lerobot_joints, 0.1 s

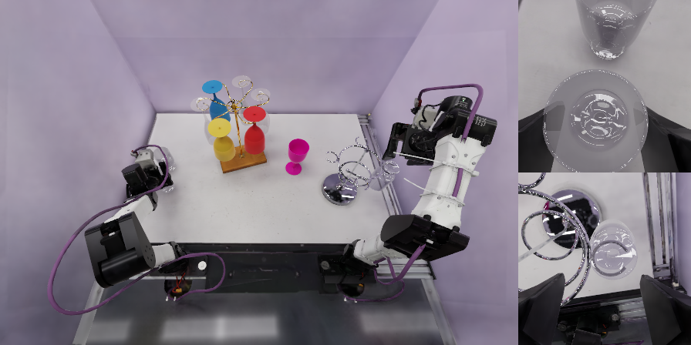R joints -27 88 108 -83 -9 -12, 276 -425 297, 48 -7 -87, -21 -98 -4, 74. L joints 24 76 29 15 11 3, 334 426 84, 84 18 -52, 23 -97 5, 68. Camera -110 11 858, 51 0 -86, 0 -100 0
{"right_j1.pos": -27.5, "right_j2.pos": 87.8, "right_j3.pos": 108.2, "right_j4.pos": -83.3, "right_j5.pos": -8.9, "right_j6.pos": -11.8, "right_grip.pos": 81, "left_j1.pos": 24.4, "left_j2.pos": 75.9, "left_j3.pos": 28.6, "left_j4.pos": 15.2, "left_j5.pos": 10.5, "left_j6.pos": 3.3, "left_grip.pos": 75}

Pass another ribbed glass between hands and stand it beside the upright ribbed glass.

{"right_j1.pos": -27.8, "right_j2.pos": 88.9, "right_j3.pos": 108.1, "right_j4.pos": -82.5, "right_j5.pos": -8.4, "right_j6.pos": -12.1, "right_grip.pos": 82, "left_j1.pos": 24.6, "left_j2.pos": 76.4, "left_j3.pos": 27.4, "left_j4.pos": 17.6, "left_j5.pos": 8.1, "left_j6.pos": 3.9, "left_grip.pos": 62}
